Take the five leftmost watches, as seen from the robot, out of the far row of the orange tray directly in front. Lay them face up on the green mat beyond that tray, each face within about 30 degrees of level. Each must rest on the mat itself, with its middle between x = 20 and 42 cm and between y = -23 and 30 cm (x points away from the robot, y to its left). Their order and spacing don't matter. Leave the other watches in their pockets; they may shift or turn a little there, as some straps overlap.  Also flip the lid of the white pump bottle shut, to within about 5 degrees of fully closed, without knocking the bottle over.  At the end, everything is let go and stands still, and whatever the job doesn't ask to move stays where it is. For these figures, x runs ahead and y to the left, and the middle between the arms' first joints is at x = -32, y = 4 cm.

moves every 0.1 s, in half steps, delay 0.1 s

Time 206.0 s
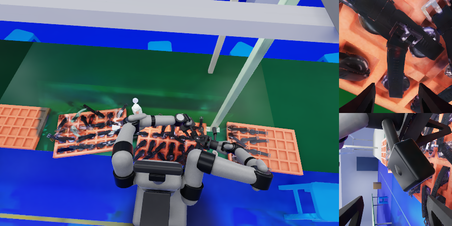C563 R548778342410522537525597505066e598694272 L537807369500600499413500451045e455727341

L500510504
L502510500
L504512500
L502514500
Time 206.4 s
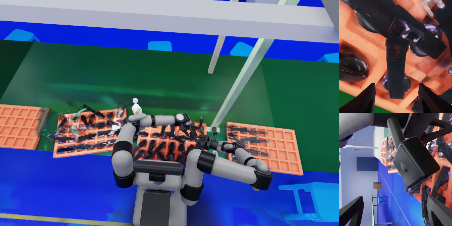C563 R548778342410522537525597504066e598694272 L537809370500600500412500452045e456727341

L502512498
L504512496
L504514496
L504514496
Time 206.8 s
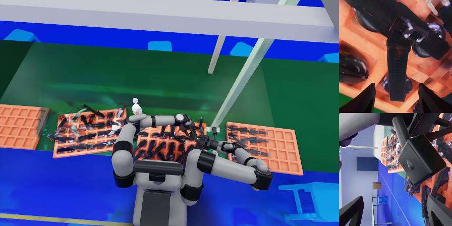C563 R548778342410522537525597504066e598694272 L537810371500600500412500452045e456728341

L502514496
L502514496
L502516494
L502516494
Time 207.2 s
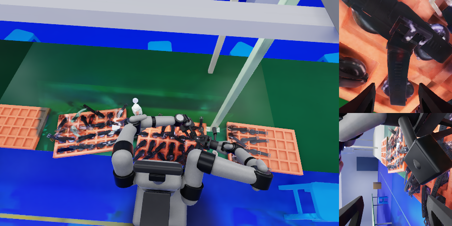C563 R548778342410522537525597504066e598694272 L537812371500600500412500452045e457729341

L504514496
L504514496
L504514494
L502514494
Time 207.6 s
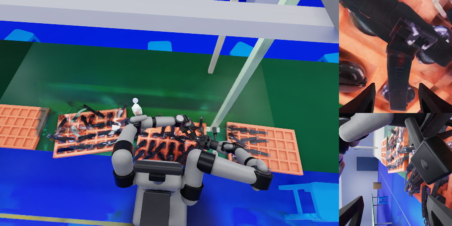C563 R548778342410522537525597504066e598694272 L537814371500600500412500452045e457731340

L502512496
L502512496
L504512496
L504510494
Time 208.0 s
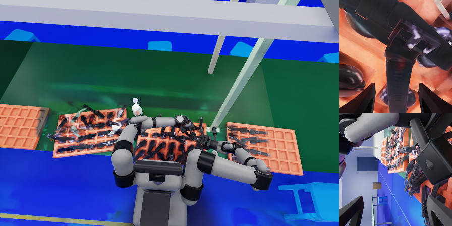C563 R548778342410522537525597504066e598694272 L537816371500600500412500452045e457731340

L502512496
L502512496
L502512494
L504512494
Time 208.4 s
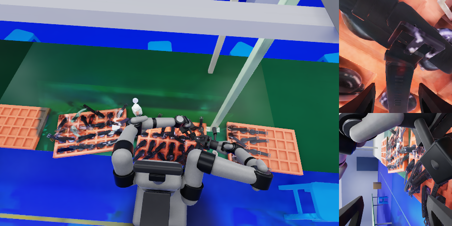C563 R548778342410522537525597504066e598694272 L537818371500600500412500452045e458732340

L504512496
L502512496
L500500500
hold
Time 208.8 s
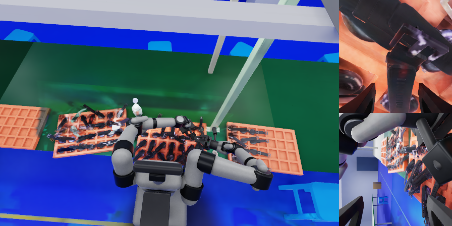C563 R548778342410522537525597504066e598694272 L537818371500600500412500452045e458732340

hold
hold
L500500496500500500463
L498498494500502500463
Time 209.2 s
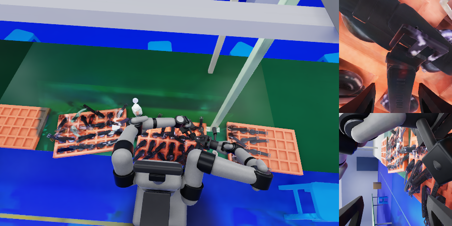C563 R548778342410522537525597504066e598694272 L537818371500600500412500453032e458732340

L500496494500502500476
L498500496502500502489
L498492494508500505489
L500486494515500509489
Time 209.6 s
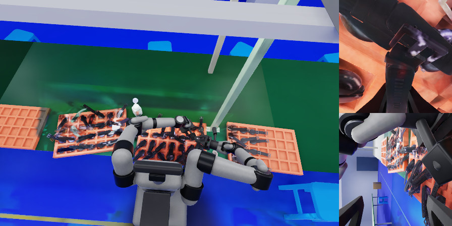C563 R548778342410522537525597504066e598694272 L536818371499600502412500452019e458732340

L502480498517502509490
L504476502517502509490
L497478514512502505490
L488484527506502504490
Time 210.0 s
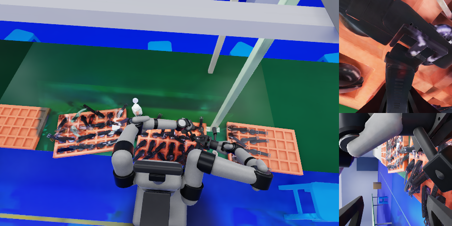C563 R548778342410522537525597504066e598694272 L536815371494599512412500452019e458729340

L473482546506500500490
L465478554506500496490
L461462547509500483490
L466446526514502473490
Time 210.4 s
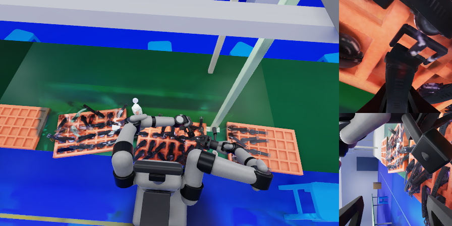C563 R548778342410522537525597504066e598695273 L530810380498599516412506453019e452725340

R491498511500500504500 L471434510516502467490
R481498521 L467432510516500467490
R464498538499498510500 L461444510516500467490
R451496553499498512500 L460456506516500469490
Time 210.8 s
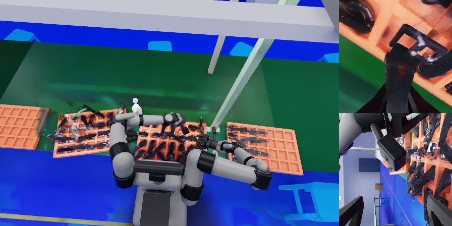C563 R545778346409519538522598503066e599697275 L526798381522594526415532458019e437720338

R460498541499498510500 L472476502511498479490
R460500537499496510500 L476480499511500479490
R459500547497498510500 L476474497512502473490
R461496543498498508500 L476482495509502479490
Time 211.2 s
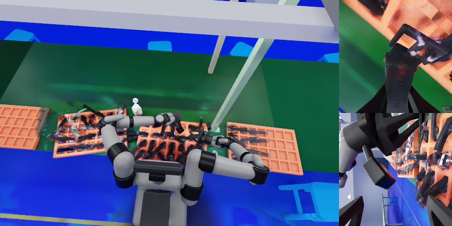C563 R539778353408514537516599502066e600703280 L522792382536587533421548461019e426718334

R456496539499496510500 L470486498509500479490
R455500549499498512500 L476474493514502473490
R461498543501498510500 L480480493511502479490
R456496539499496510500 L472484498509500479490
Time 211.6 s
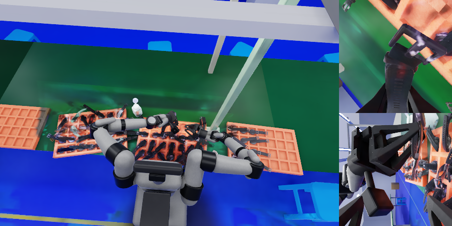C563 R531777362407507536508600502066e600711286 L516788382550577540430563466019e417717328

R455498547497498510500 L476476493512502473490
R463494542501498510500 L478480493511502479490
R456494537499496512500 L474482498511502479490
R455498549499498512500 L476472493512504471490
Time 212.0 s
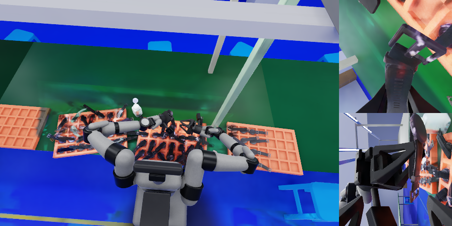C563 R523777370406501535501600500066e598720294 L511784382563564545442576473019e410717322

R461496543500498508500 L480478495509502477490
R456494539499498510500 L474480498511500479490
R455496547497498512500 L478468495514502471490
R463494542499498510500 L480478495511502479490
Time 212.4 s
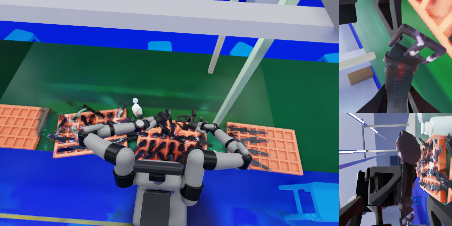C563 R517777378406496535495600499066e595727299 L507779381572550548454586479019e406717318

R452492535501496510500 L480486497509500479490
R452496537498498508500 L486480497512502473490
R460494535500500506500 L484490497511500479490
R459490519 L488500499507500484490
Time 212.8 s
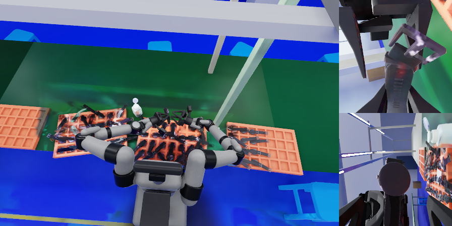C563 R507776386406490533488599498066e589734306 L504775380580532550471595487019e403720315

R467494516e487528509 L496500500509502483490e489542489
R469494518e486528507 L498502500509502485490e489548487
R473496512 L496510494503500488490
R474496506 L503504488501502488490
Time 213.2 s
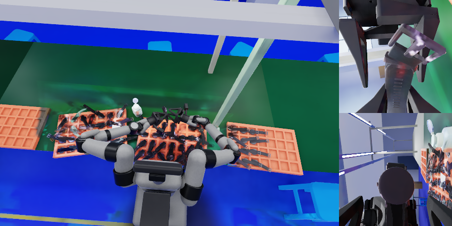C563 R503775389406490534489599498066e587738308 L502775382583522552478597493019e402725313

R484496507 L502496498503500492490
R488496507 L502492500504500494490e493532486
R486494507 L504496500504502494490e491538483
R486494507e494518500 L503508490500502494490
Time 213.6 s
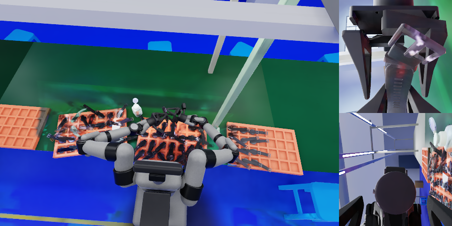C563 R500775390406489534488599498066e586740309 L502773383584514552485599497019e401730312

R486496505e494522498 L503512486
R486496503 L502502496502500496490
R486498501 L502496498504500494490e497532484
R490494503 L502496500e495530484
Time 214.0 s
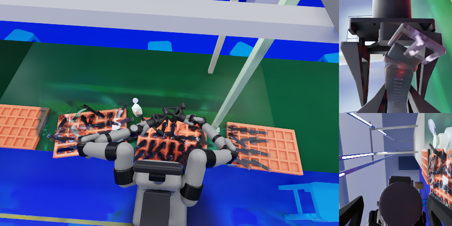C563 R498775391407490534488599497066e585742309 L502775382584512553488599497019e400733310

R494496502 L505504490
R498496502 L505506488
R498496502 L504500494
R498496502 L504498496
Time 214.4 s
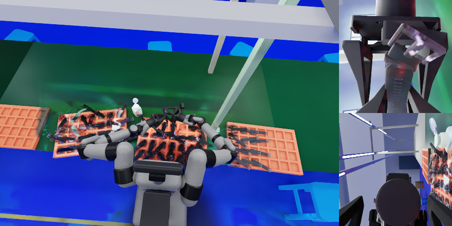C563 R498775391407489534488599497066e585742309 L502775382584511552489599497019e400736309

R498496502
R498496502
hold
hold
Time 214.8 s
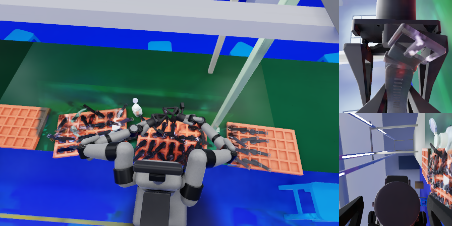C563 R498775391407490534488599498066e585742309 L502775381585511552489599497019e400736309

hold
R500502500500500502466
R500504500500500502466
R500504500500500500480
R498496500500498502490
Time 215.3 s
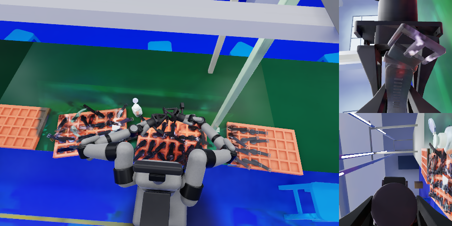C563 R498775391406490534488599498043e584743309 L503775381585511552489599497019e400736309

R498498500500498502490
R498498498500500502490
hold
hold
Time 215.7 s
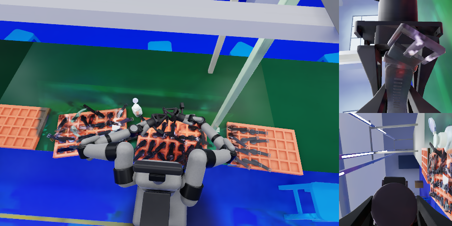C563 R498775391406490534488599497043e584743309 L502775381585511552489599497019e400736309

hold
L498500496500502500520
L494500496500500500520
R502502504502500496490 L481500487500502502516
R508508507501500490490 L469500480498502504500e478492471
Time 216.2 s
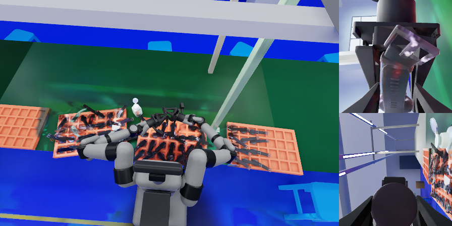C563 R497775391407489534487599498043e584743310 L501775380585513552488599496037e399735308

R519522521507500478490 L481506479495506514500e480490475
R528530532512500465490e495496512 L495522484492508527500
R535534540514500459490e493494514 L509526487488512531500
R528528538512498461490 L516518497490514533500
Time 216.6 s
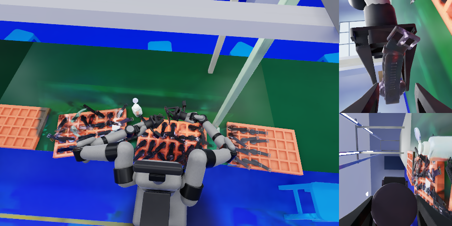C563 R503780396406505534507600506043e584741311 L499780376584528546473596491037e397733306

R526530536512498461490 L518516499490514535500
R533530540514500461490 L522518497490514533500
R533526542514500461490 L520520499490514533500
R533526542514500461490 L516522501488514533500
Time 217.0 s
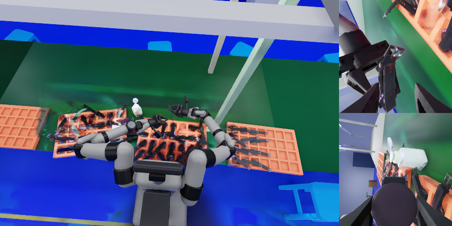C563 R508787403410527534534593514043e582738315 L503784375579551534449586489037e399730310

R533526542516500461490 L518522499488514533500
R533528542516500461490 L520520499488514533500
R539530540514502461490 L520520499488514533500
R542532535514502459490 L520518499490514533500
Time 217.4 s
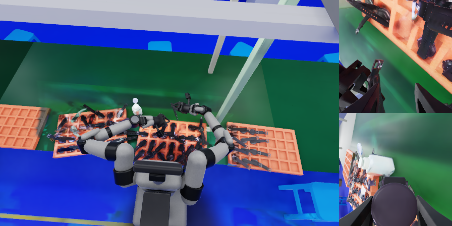C563 R514791410418544538554581522043e580735318 L505789375568569523431572488037e403730315

R548536531514500459490 L520520499490514535500
R552540527512500461490 L522518497488514533500
R554540527514500461490 L524518499488514533500
R554540527514500459490 L522518499490514533500
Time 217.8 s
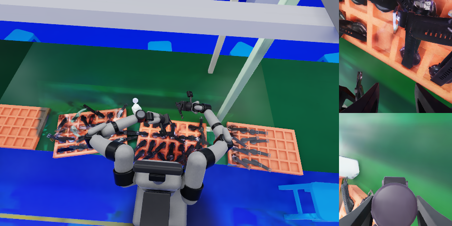C563 R525800417435562544575558530043e577733321 L508795374548587509413549490037e411730324

R554540527514502459490 L524518497490514533500
R554538527514502461490 L522518497488514533500
R550540525514500461490 L522522497488514533500
R543540521512500463490 L522522495490514529500
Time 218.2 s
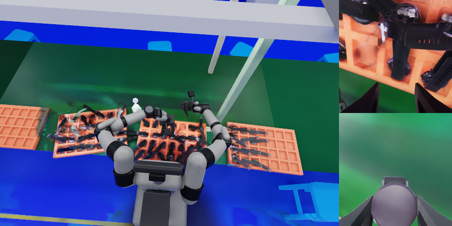C563 R536808422454573551588532535043e575733322 L511800373526597498403526495037e422731332

R525526514509502475490 L518516495493510518500
R517524511507502482490 L514516495495508514500
R519526509507500482490 L508520498493508516500
R518530505505500482490 L506522496493506516500
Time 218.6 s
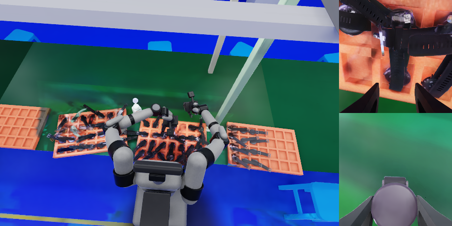C563 R541812425465575555592516536043e573734324 L513805373512599492401512501037e431732336

R512524505505502484490 L510514495497506512500
R510520503503502486490 L508512496497504508500
R506516502502500492490 L502508500498502506500
R508512502502502494490 L500506500498502506500
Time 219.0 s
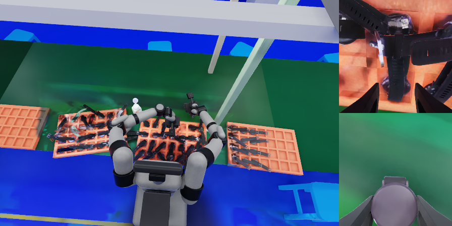C563 R542815426471577557593508537043e571735325 L514807372506599490400506503037e436733337

R508512502502502492490 L502508498498504506500
R508514502502502492490 L502508498498502506500
R508514502502500492490 L502508500498502506500
R510514501502500492490 L502510500496502506500e520488507
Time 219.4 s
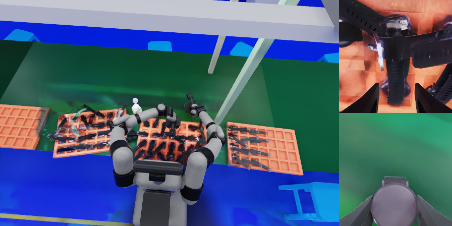C563 R543817426473577558593505536043e570736325 L514809372503599489400503504037e438733338

R508512502502502492490 L502506500e518484507
R504508500 L504498500
R500506498 L506494504
R502504498 L504496502
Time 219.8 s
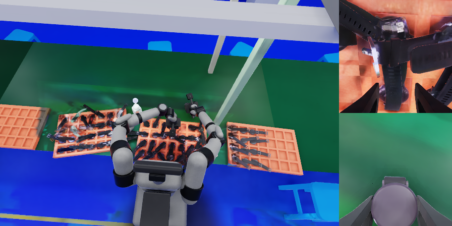C563 R544818426476577559593502536043e569736325 L514810371499599488400499505037e440732339

R504504500 L504496502
R506504500 L504496502
L504498502
hold
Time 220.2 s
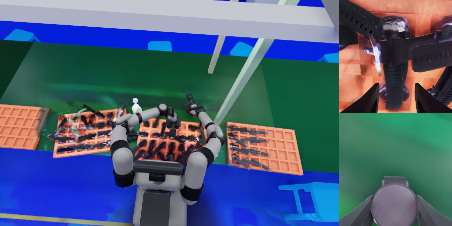C563 R544818426477577559593501536043e569736325 L514810372499599487400500505037e440732339

hold
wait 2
R500502500 L500504500500502500507
R500504500 L500508502500502500507
R500506500 L498510504500502502505
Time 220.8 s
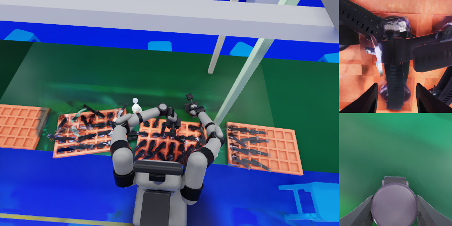C563 R544819426477577559593500536043e569737326 L514811372500599487400500506042e441732339

R500504500 L498512504502504502500
R498504500 L498510504
L500512504
R498502502 L500512502500502500500
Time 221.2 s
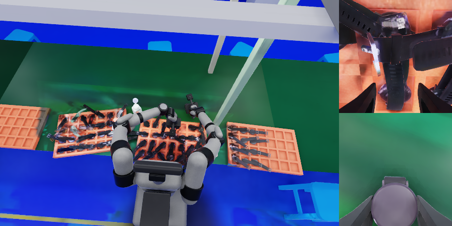C563 R544820426477577559593500536043e568737326 L514812373499599488400499508043e442732339

L500512500
R498502500 L500512500
R498502500 L498514502
R498502500 L498514500
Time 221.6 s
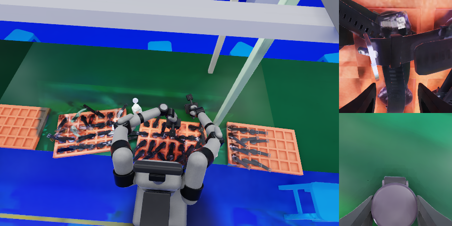C563 R544821426478578559593500536043e568737326 L514814373499599488400500509043e443733339

R500502502 L500512500
R500504502 L500512500
R498506500 L500514500
R500504500 L500512500
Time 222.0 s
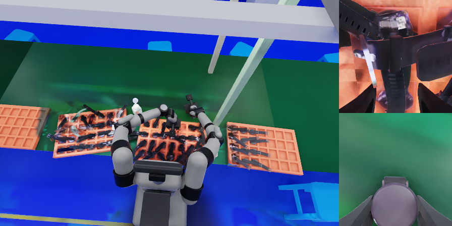C563 R544821426478578559593499536043e568738326 L514815373499599488400500509043e443734339

R500500500 L500500500
R500500500500500500490 L500500500
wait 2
L498504502
L498508502
L498508502
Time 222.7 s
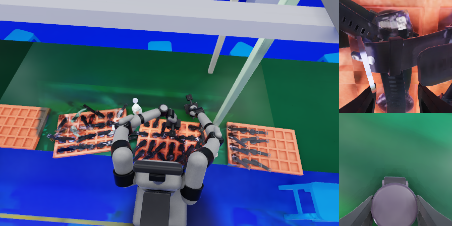C563 R544822426478578559593499536043e567738326 L514816373499599488400500509043e444735339

L500508500
L500504500
hold
hold
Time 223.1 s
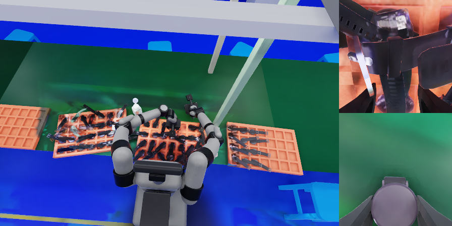C563 R544822426478577559593499536043e567738326 L514817373499599488400500509043e444735339

hold
R502500500500500500524 L500502500500500500464
R500500500500500500524 L500500500500500500464
R500500500500500500518 L500500500500500500477
L500500500500500500485
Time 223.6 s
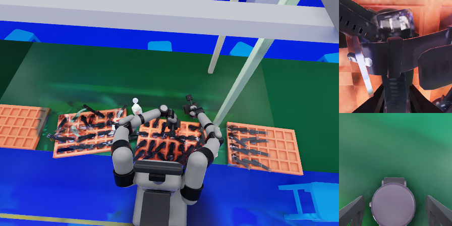C563 R544822426478578559593499536065e567738326 L514817373499599488400500509023e444735339

L500500500500500500485
L500500500500500500485
hold
R500486498
R502476496 L500498500
R500464492498500506500 L500492500510500499490
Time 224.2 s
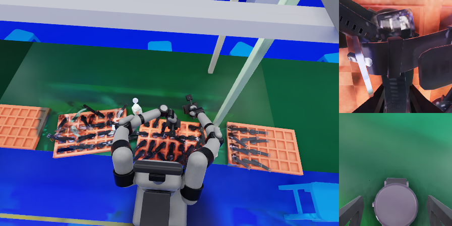C563 R543820426476577559593501536066e569737325 L514817373499599488400500509023e443735339

R501456488495502508500 L500484498520500499490
R489464489491502519500 L498482498524500499490
R475474491490500527500 L495478508522500499490
R463482492486500535500 L494482528514500499490
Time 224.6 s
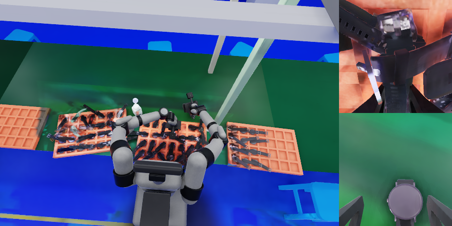C563 R540812424467576556592514536066e572734324 L515815373500600501400500508023e440734338

R463486490486500535500 L499488542506500500490
R461484492486500537500 L499482556504498496490
R461490490486500537500 L504474560503498492490
R459490490486502537500 L499458542505496480490
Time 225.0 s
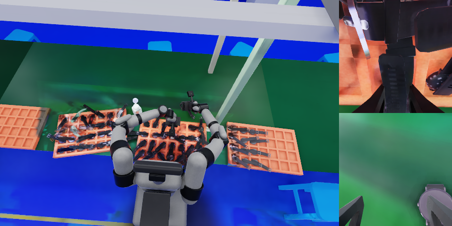C563 R534808423449570549586539533066e572734325 L515812382504600504400503508023e438732338

R451486491486500537500 L493444524506492472490
R453486491484500537500 L483438511506490466490
R455486493486500537500 L479438511506488464490
R455482489486500537500 L474450504506488464490
